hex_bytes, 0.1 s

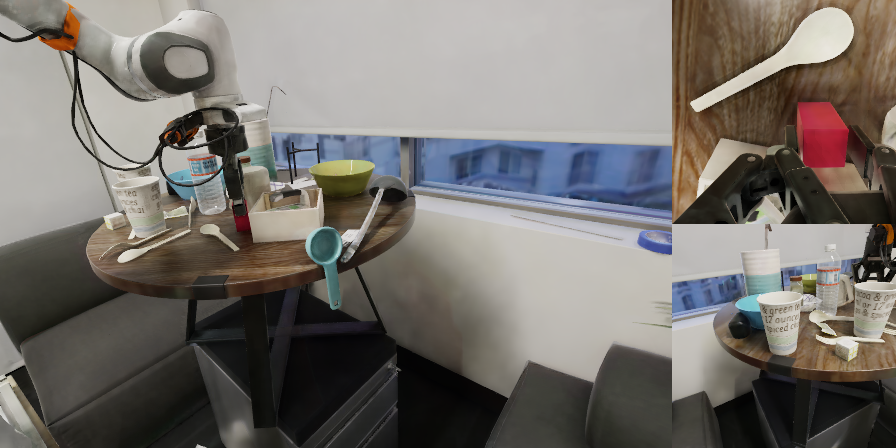R -217 221 667, 0 100 1, -23 0 97, 42. Camera 271, -3 38 92, 100 7 0

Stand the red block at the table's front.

80C7FE8117FB80C7FD933
